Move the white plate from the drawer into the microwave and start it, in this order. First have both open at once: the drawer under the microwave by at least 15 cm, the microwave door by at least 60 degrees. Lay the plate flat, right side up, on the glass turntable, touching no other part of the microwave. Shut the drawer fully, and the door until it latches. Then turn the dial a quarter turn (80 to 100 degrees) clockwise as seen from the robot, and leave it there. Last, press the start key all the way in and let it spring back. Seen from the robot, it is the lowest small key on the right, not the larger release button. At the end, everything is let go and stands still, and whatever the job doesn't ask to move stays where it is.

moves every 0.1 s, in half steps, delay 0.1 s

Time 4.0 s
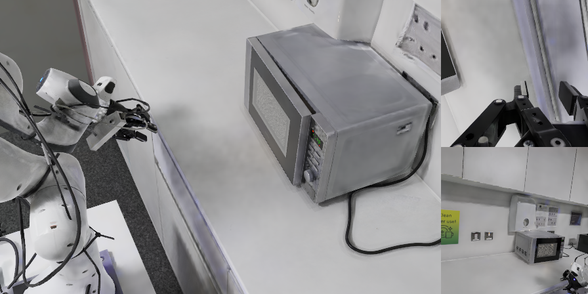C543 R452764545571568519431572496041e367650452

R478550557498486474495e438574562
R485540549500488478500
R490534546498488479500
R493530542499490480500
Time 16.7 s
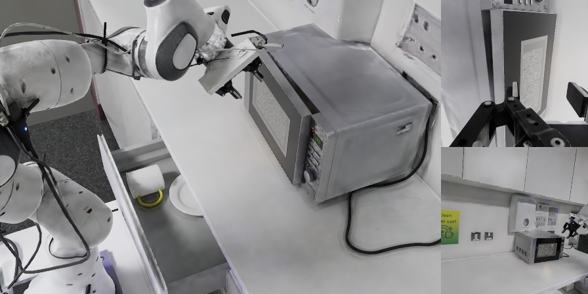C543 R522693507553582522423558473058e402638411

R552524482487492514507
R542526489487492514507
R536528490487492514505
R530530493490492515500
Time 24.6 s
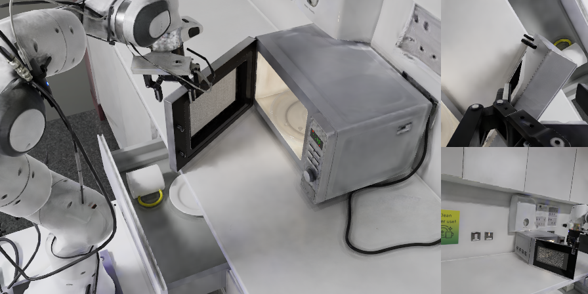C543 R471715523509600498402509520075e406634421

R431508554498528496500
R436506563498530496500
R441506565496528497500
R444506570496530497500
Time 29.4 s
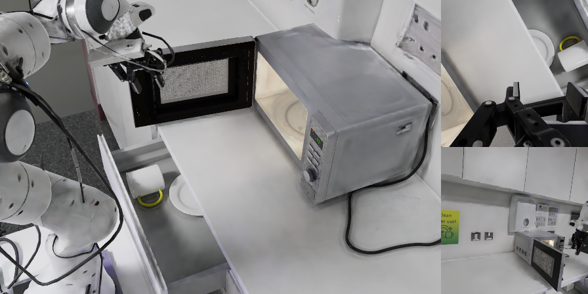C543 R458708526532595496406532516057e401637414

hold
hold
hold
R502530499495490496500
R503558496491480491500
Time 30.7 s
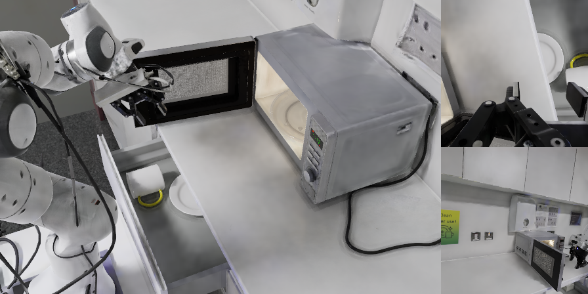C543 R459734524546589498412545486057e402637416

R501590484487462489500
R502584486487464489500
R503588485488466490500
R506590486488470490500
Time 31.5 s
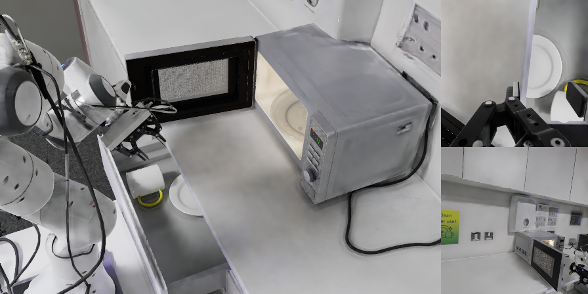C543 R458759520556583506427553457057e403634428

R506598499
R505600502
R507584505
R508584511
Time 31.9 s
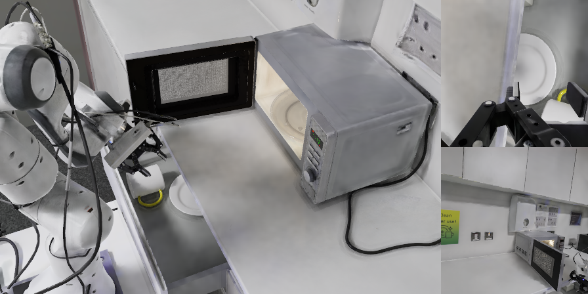C543 R458773519557582506428553455057e408633441

R511588517
R511570517
R518578518
R528580519
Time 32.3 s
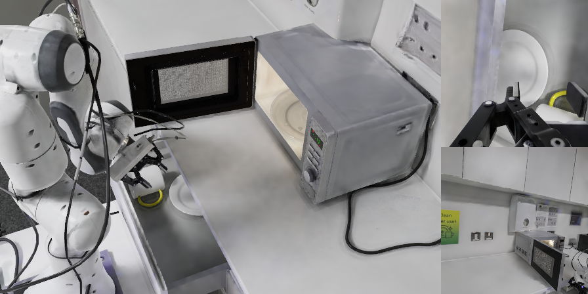C543 R458784519555583506427551455057e418634455

R531560516
R536562517
R541556517498504496500
R542546516497504495500
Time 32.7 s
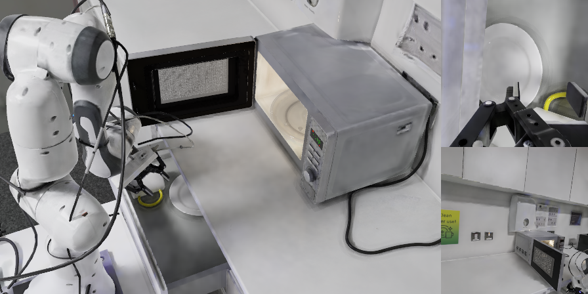C543 R459793521554584507426551455057e428637465

R540544513498504496500
R534542509498504496500
R530540505498504496500
R528534501497504495500
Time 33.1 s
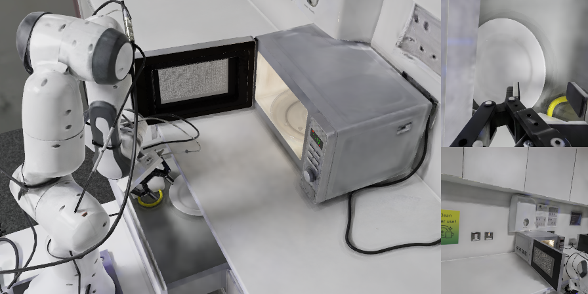C543 R461799522553585506426550455057e434641471

R531526504499504494500
R532520506499504494500
R535516507501504493500
R535514507501504493500
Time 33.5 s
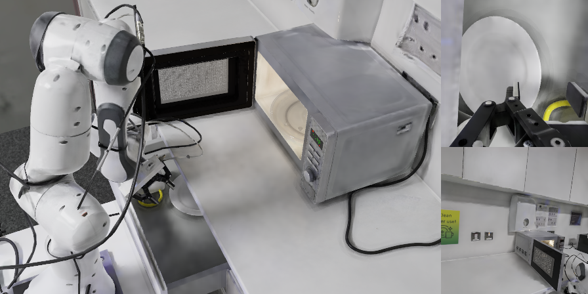C543 R462803522553585506426549455057e438643475

R535512507501504493500
R531506504499504494500
R529502503499502494500e501506511
R529498503499502494500
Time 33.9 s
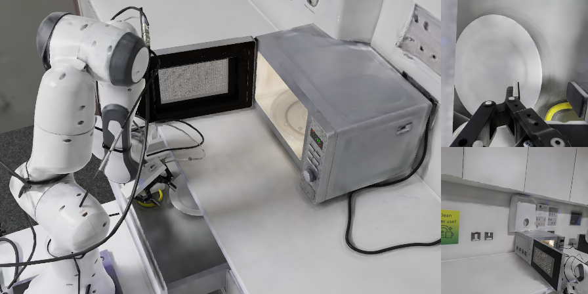C543 R463805523553585505425549456057e440645476

R527496504501502493500
R521494505501502493500
R516496505
R511496503
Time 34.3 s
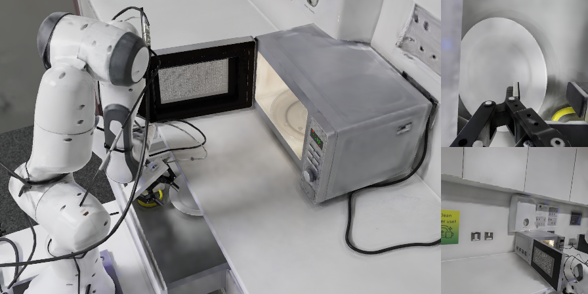C543 R465805523554584505426550456057e440645477

R507498501
hold
hold
hold
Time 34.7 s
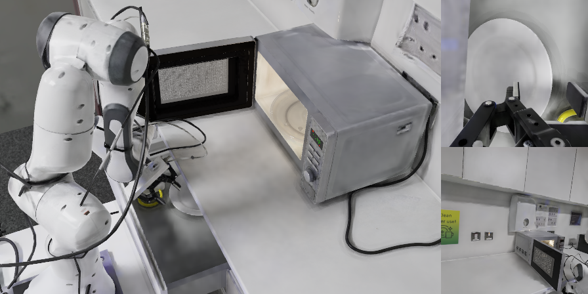C543 R466805523556583505427552456057e439645477

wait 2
R510512502
R518522504
R519522506
R517526507
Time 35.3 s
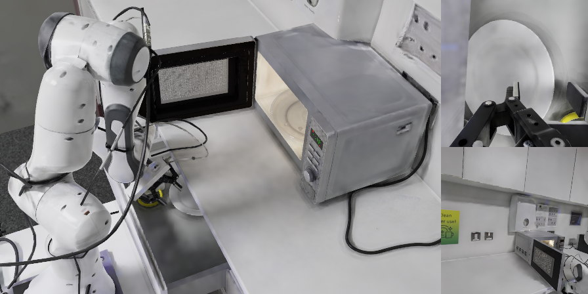C543 R468806523556583505427552456057e441646478

R515526508
R511522508
R507520505
R505518504
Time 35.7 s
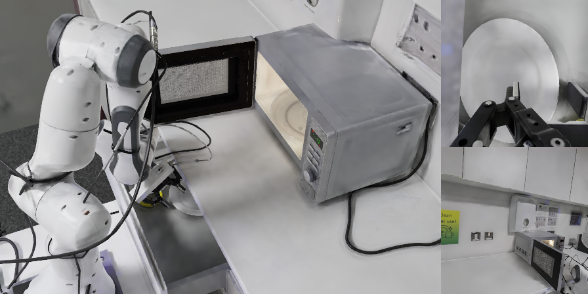C543 R469809524556583505427552456057e443649481

R504516503
R501514502
R501510502501498502491
R501508502501498502491
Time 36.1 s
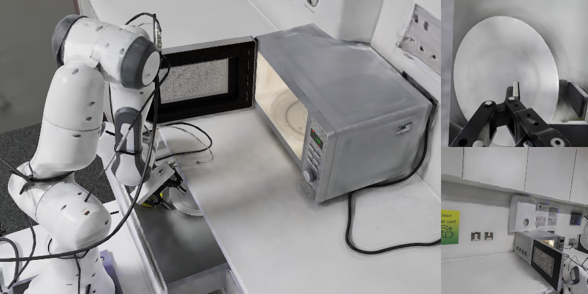C543 R469811524556583505427552456056e445650482

R503506501500500500483
R503506501500500500491
R501508502500500500481
R500508500501500502489
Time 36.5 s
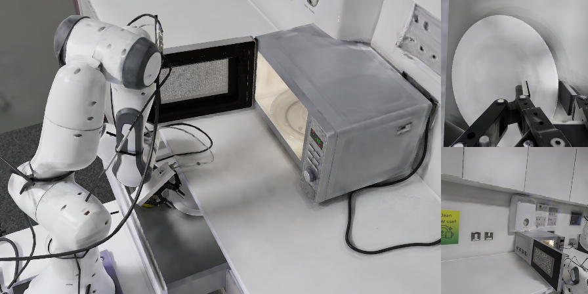C543 R470812524556583505427552456037e445651483

R501508502501500502491
R501506502
R501504502
R501504502
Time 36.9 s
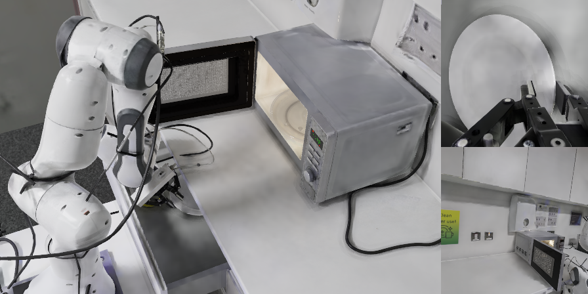C543 R470813524556583505426552456028e446652483

hold
hold
hold
hold
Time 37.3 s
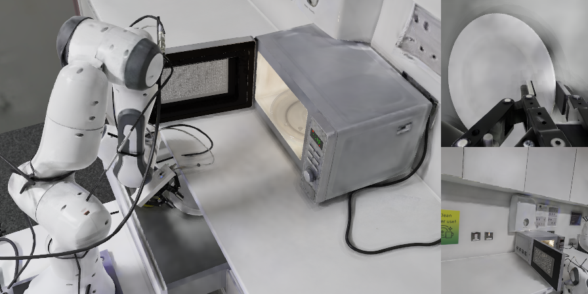C543 R470813525556583505427552456028e446652484

R502504499500500500494
R502508499500500500494
R501508497498500501473
R502504499498500501478
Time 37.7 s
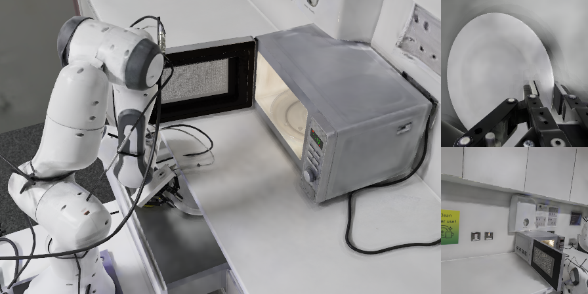C543 R470814525556583505427552456020e446652484

R502504499498500501480
R499504498498500501480
R498504496498500501480
R498504496
R498504496
R498504496
R498504496
R497496495
R497490495
R495482491
R496474488
R493462483
R492450477
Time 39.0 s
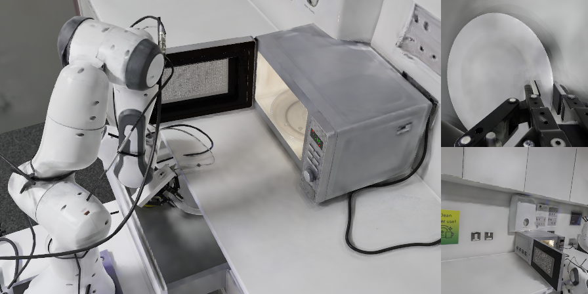C543 R470813525556583505427552456019e446651483

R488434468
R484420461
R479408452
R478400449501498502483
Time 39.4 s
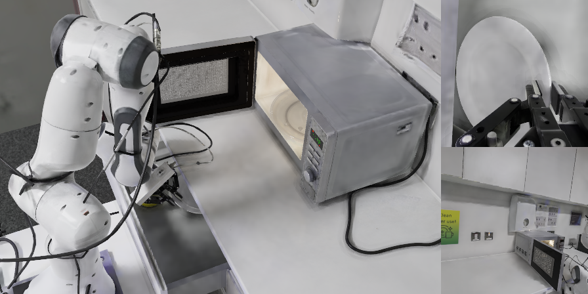C543 R470808521556583504426552456015e442647478

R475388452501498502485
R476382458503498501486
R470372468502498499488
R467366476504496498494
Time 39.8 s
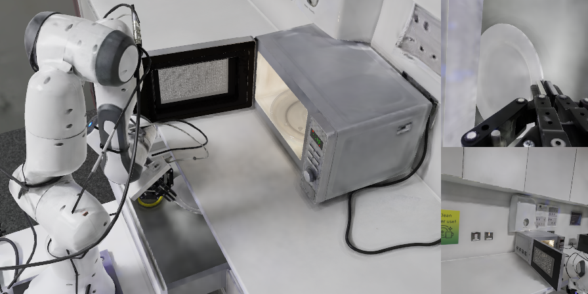C543 R467797516554584502425550456000e432639467

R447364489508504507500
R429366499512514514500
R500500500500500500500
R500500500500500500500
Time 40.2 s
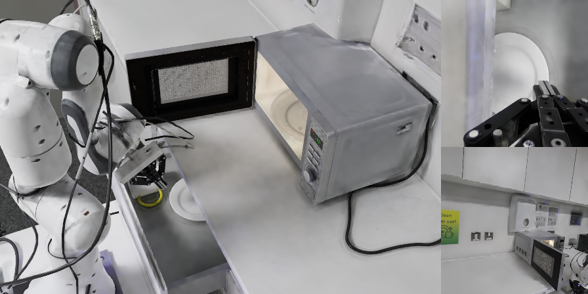C543 R461782517550586500420546461000e420634455

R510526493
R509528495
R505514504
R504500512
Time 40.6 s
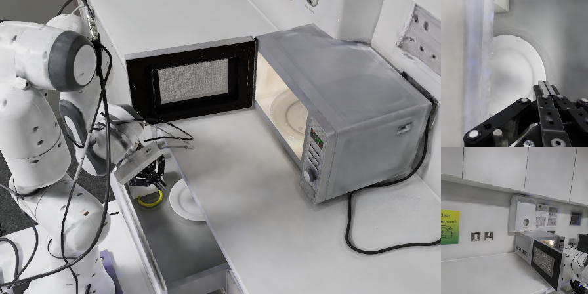C543 R461787514549587497420544459000e420634455

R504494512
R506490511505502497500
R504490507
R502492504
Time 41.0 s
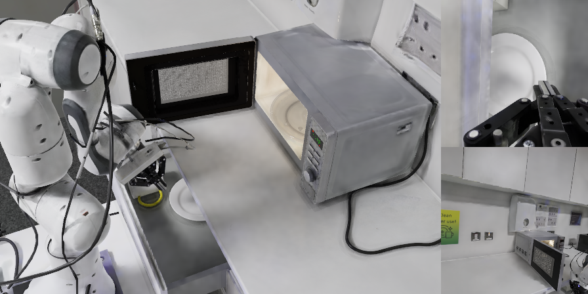C543 R462787515549587498420544460000e421634456

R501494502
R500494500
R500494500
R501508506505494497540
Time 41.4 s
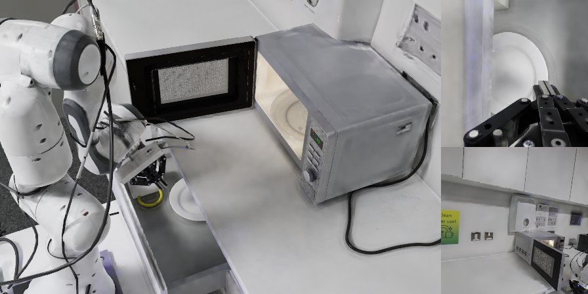C543 R462786516550587498420545461000e421634456

R504524512509490500540
R506544511512490501540
R505566509510492506540
R506582511506496511538
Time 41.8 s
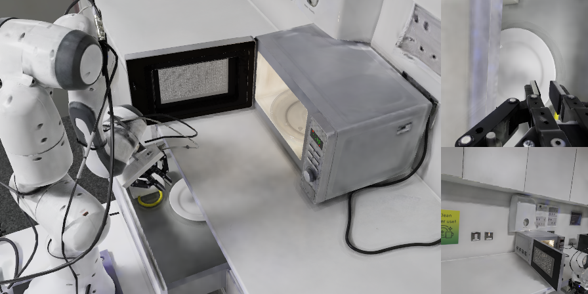C543 R464788517554584507425552458028e424635459

R506586512502500512530
R505574513499502512521
R506566511497502508513
R506558508497502506500
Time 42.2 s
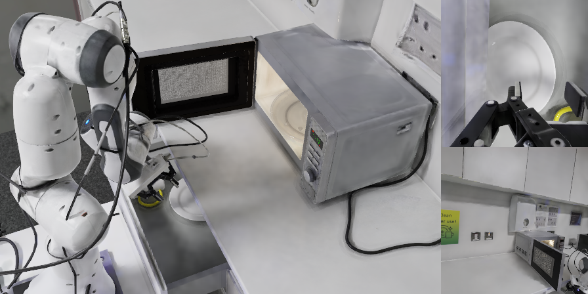C543 R465796518551585509424550459058e432638466

R505552506
R505548504
R505544502
R504540500
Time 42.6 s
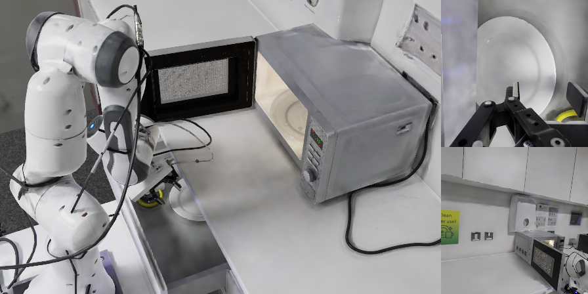C543 R466801519551586509424549459058e437641471

R506538499
R506536499
R504532500
R504528498
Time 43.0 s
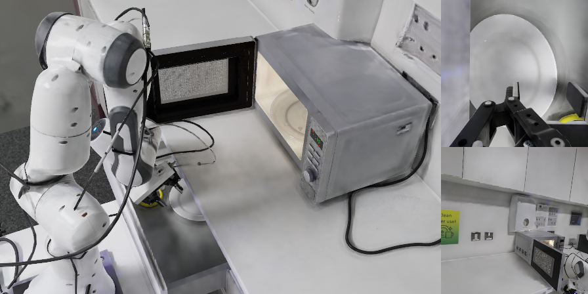C543 R467804520551586509423549459058e440643473

R501522497
R500518496
R499516494
R499516494
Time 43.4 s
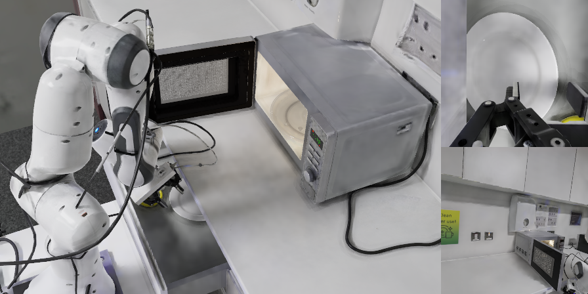C543 R468805520550586508423549459058e441644475

R499514494
R498510496
R499506498
hold
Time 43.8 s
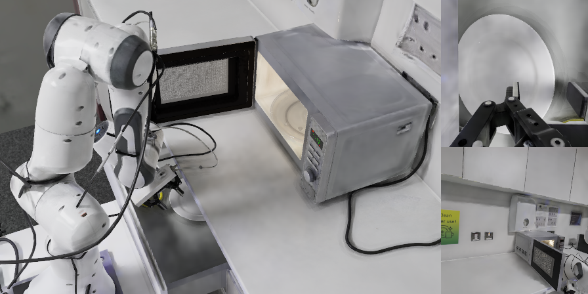C543 R468807519549587507422548459058e442645475

hold
hold
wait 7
R505500502501498497500
R508504503
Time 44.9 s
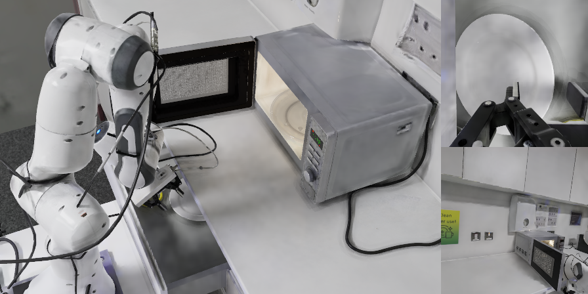C543 R468807520550587507423548458058e443645476

R512512505
R512520505
R511522503
R507526501
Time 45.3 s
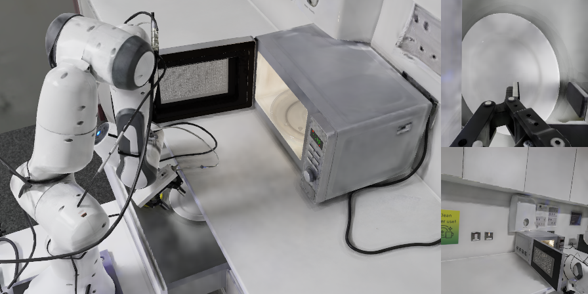C543 R469807520551586509424550458058e443646476

R503528501
R500526500
R500524500
R500520500498500501491
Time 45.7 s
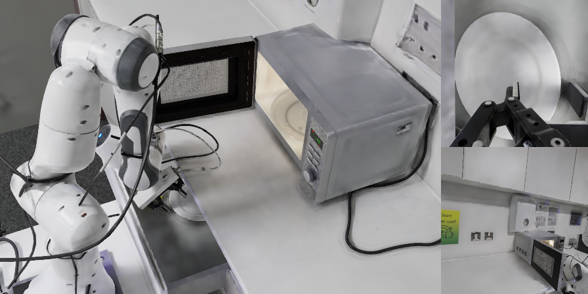C543 R470810520551586508424549458058e445647478

R500518500498500501491
R500516500498500501482
R500516500500500500490
R500516500500500500481
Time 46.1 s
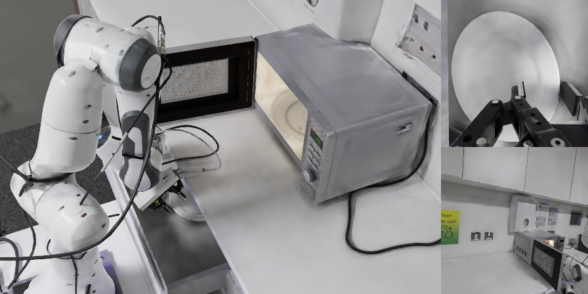C543 R470811520551586508424549458038e446648478

R500518500498500501490
R498516501499502503491
R499514503
R501514502
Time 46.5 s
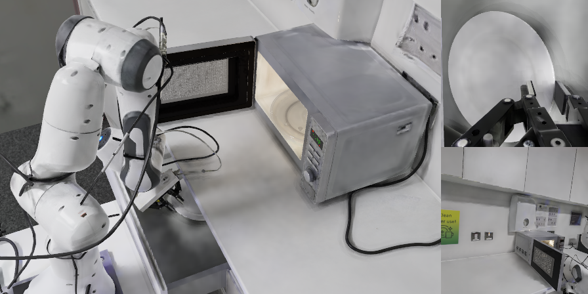C543 R470811520551586509424550458028e447649479

R500514500
R500514500
R499512498
R499512498
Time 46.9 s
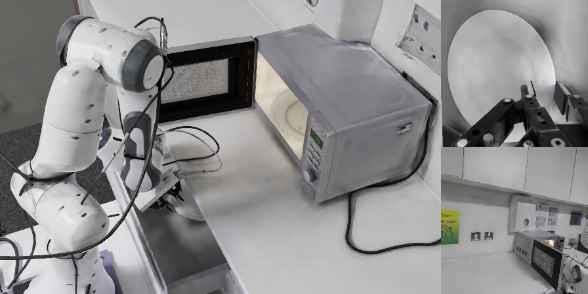C543 R470812521551586509424549458028e447649479

R499510498
R499510498
R499510498
R500508500
R500504500
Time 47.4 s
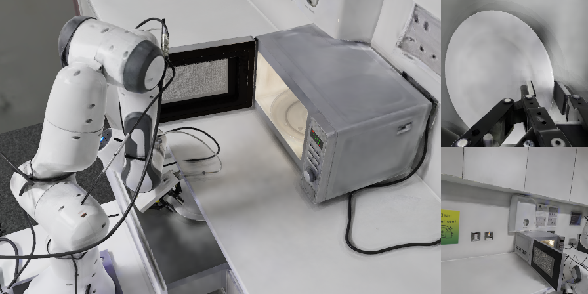C543 R470813520550586508423549458028e448650480

hold
hold
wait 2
R502500504499498498494
R505504504499498498494
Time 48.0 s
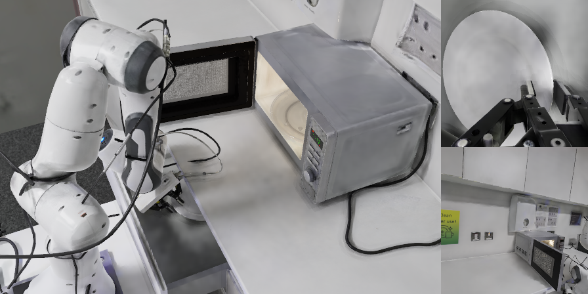C543 R470813520550586508423549458027e448651480

R505504504499498498473
R502504504500498500478
R501502502500500500478
R501502502500500500480
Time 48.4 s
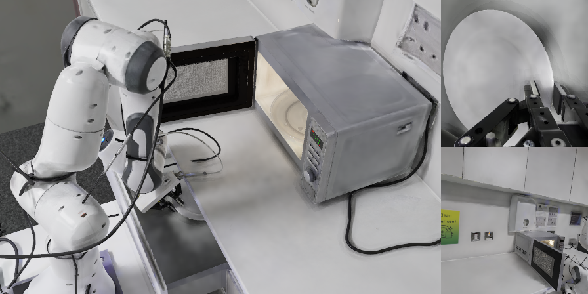C543 R471814521551586508424549458020e448651481

R497502499500500500480
R497502499498500501480
R497502499
R497502499
R497502499
R497502499
R496494497
R495488498
R493480495
R490472494
R486460491
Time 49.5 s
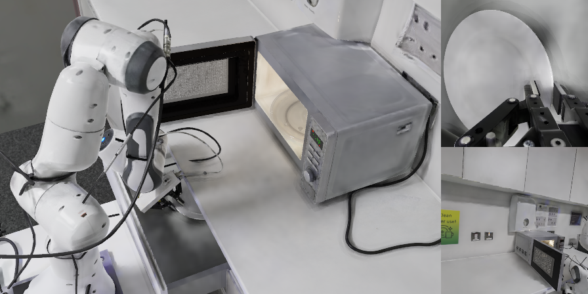C543 R471813521551586508423549459020e448650480

R483448489
R477434483
R471422479500496500481
R474432480500496500482
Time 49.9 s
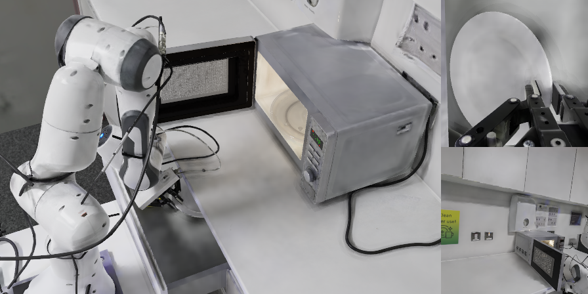C543 R470809520551586507423549459017e445648478

R478446484500496500483
R484460486500496500485
R487472489499496503486
R488478490499496503486
